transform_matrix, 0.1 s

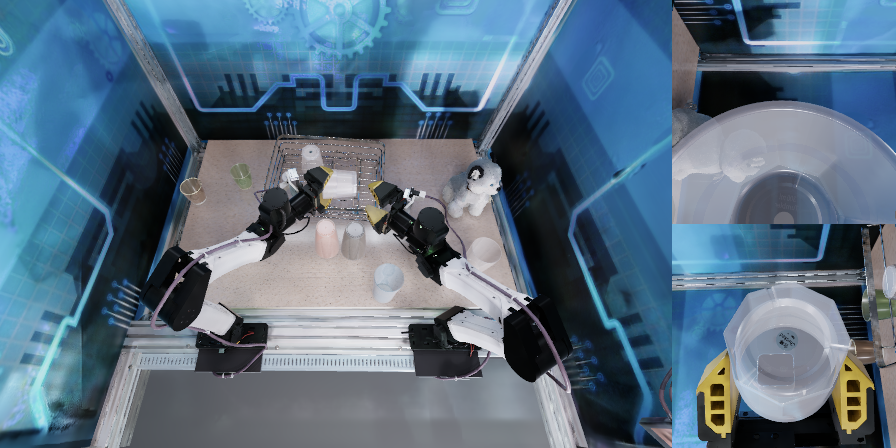R 304 -83 271, 71 70 0, -1 0 -100, 92. L 357 24 268, 70 -72 -1, 0 -1 100, 82. Camera -170 1 957, 50 1 -87, 1 -100 0
right matrix: 0.703 -0.005 0.712 0.304 -0.712 0.004 0.703 -0.083 -0.007 -1.000 -0.001 0.271; gripper: 0.092
left matrix: 0.716 0.001 0.698 0.357 0.698 -0.010 -0.716 0.024 0.006 1.000 -0.008 0.268; gripper: 0.082

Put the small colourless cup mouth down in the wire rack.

right matrix: 0.698 0.024 0.716 0.314 -0.716 0.018 0.698 -0.075 0.004 -1.000 0.029 0.277; gripper: 0.093
left gripper: 0.071
